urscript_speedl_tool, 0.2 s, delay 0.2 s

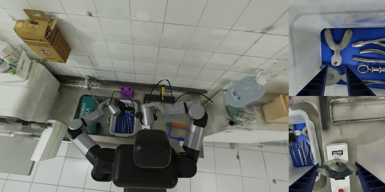R 29 1074 251, 2 97 24, 99 2 -16, 74. L -163 1254 346, 25 96 14, -4 16 -99, 37. Camera 1326, 1 93 37, 100 -1 0

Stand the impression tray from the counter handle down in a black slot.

speedl(in_tool([-0.007, -0.002, 0.019, 0.00, 0.04, 0.05]), a=5) # right
rq_move(174) # right
speedl(in_tool([0.000, 0.000, 0.000, 0.00, 0.00, 0.00]), a=5) # left
rq_move(162) # left
